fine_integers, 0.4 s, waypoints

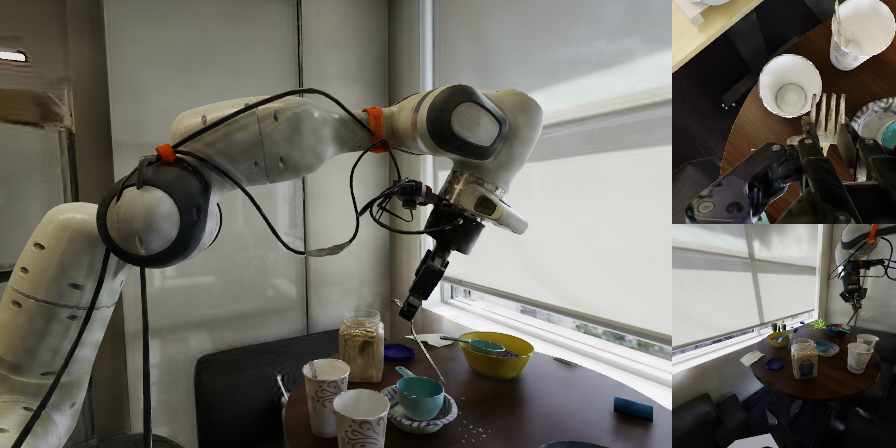R 515 -90 258, -40 25 -88, 63 78 -6, 22. Camera 168 -555 424, 43 90 -6, 90 -43 -1
51466,-9009,25772,-9032,-25017,-1398,2178

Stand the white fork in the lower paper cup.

44356,-6604,25968,-8050,-23168,-2404,5
